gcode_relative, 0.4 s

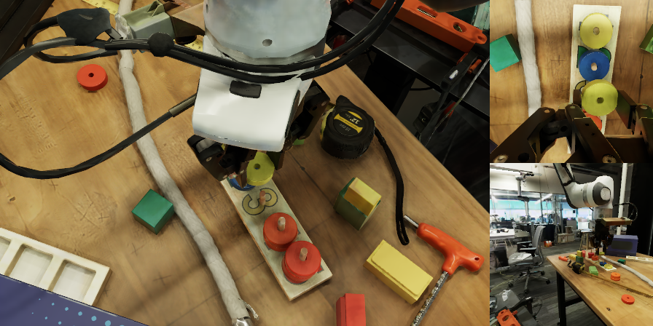R 572 54 74, 3 1 -100, -95 31 -2, 35. Camera 777 203 560, -36 -29 -88, -66 75 2

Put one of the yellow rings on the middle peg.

G91 G1 X2.9 Y8.8 Z-2.0 A-0.1 B0.2 C0.1 S17.5
